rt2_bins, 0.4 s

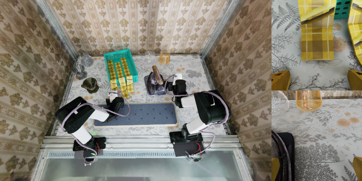R 384 -290 70, 91 -7 -41, -8 -100 1, 93. L 305 144 12, 84 3 -54, 5 -100 1, 69. Camera -124 1 852, 50 -1 -87, -7 -100 -3

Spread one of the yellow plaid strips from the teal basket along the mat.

0 128 128 128 128 128 128 0 136 128 131 128 127 130 51
